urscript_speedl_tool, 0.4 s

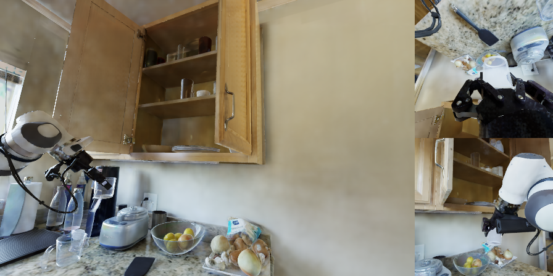R -404 92 690, 53 69 50, -68 -1 73, 71. Camera 446, -1 -17 98, 100 -4 0

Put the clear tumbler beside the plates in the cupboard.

speedl(in_tool([-0.205, -0.130, 0.015, 0.01, 0.01, 0.01]), a=5)
rq_move(165)
